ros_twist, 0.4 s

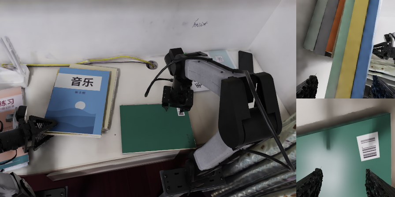R 241 -235 54, -3 -5 -100, -32 -95 6, 50. L 217 185 54, 35 -87 -36, 15 -33 93, 62. Camera -112 12 746, 50 -20 -85, -18 -98 12

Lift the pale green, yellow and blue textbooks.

right_twist: {linear: {x: 0.054, y: 0.043, z: -0.012}, angular: {x: 0.02, y: -0.01, z: 0.27}}
right_gripper: {position: 0.050}
left_twist: {linear: {x: 0.006, y: -0.016, z: -0.001}, angular: {x: 0.00, y: 0.00, z: 0.00}}
left_gripper: {position: 0.062}
